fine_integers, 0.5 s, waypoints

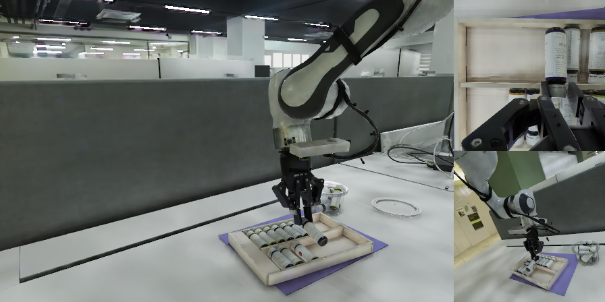R 580 -9 76, -28 6 -96, 19 98 0, 21. Camera 150 503 393, 80 -55 -23, -57 -82 -2
57962,-935,7596,-2707,-28360,-423,2069

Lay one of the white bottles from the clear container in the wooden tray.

57707,-738,5022,-2695,-28244,-436,0
